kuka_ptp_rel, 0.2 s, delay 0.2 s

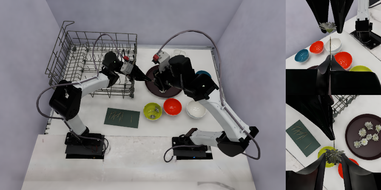R joints 45 68 88 -55 1 -2, 215 -88 341, 58 56 -59, 71 -70 3, 30. L joints -33 97 63 52 80 2, 244 -50 301, -40 -92 6, -87 36 -33, 0. Camera -199 -21 976, 47 0 -88, 4 -100 2

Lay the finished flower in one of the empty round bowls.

R: PTP_REL {A1 0.18, A2 0.29, A3 0.22, A4 -0.10, A5 0.50, A6 0.99}
R: GRIP(23.3)
L: GRIP(0.0)
